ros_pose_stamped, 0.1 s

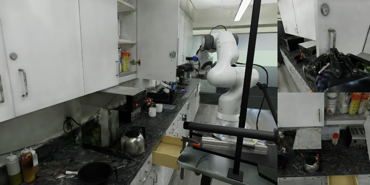R 487 -405 568, 63 78 0, 78 -63 0, 8. Camera -89 1089 699, 52 -83 -22, -85 -53 0
pose: {position: {x: 0.4868, y: -0.4052, z: 0.5677}, orientation: {x: -0.639, y: -0.302, z: -0.638, w: 0.305}}
gripper: {position: 0.0085}

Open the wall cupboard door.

pose: {position: {x: 0.4861, y: -0.4044, z: 0.5657}, orientation: {x: -0.637, y: -0.302, z: -0.641, w: 0.303}}
gripper: {position: 0.0026}
